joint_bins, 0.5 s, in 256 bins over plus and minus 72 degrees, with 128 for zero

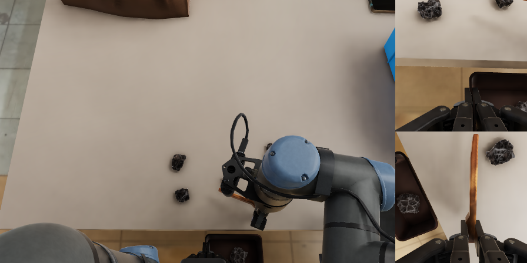R joints -11 -67 -151 -52 90 10, 175 -137 48, 0 0 -100, 93 -37 0, 9. L joints -174 -118 -146 3 134 -83, 91 -17 -22, 71 -4 -71, 0 -100 6, 3. Camera 1 -1 854, 40 1 -92, 0 -100 0

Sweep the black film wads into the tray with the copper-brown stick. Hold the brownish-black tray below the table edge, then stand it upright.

104 104 143 136 128 72 0 130 128 120 137 128 131 0
